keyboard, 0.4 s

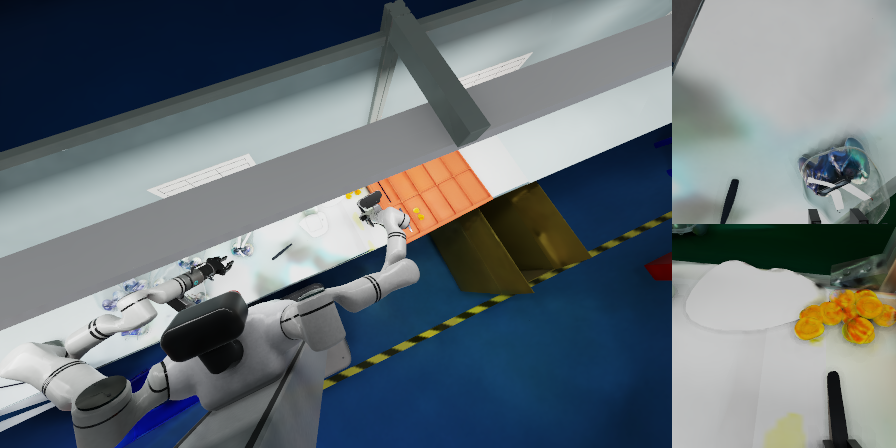R 142 1008 317, -21 91 35, 85 0 53, 15. L -436 887 79, 28 85 45, -85 0 53, 29. Camera 1020, 0 97 25, 100 0 0

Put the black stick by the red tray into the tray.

R> a1 r10 s1 x15
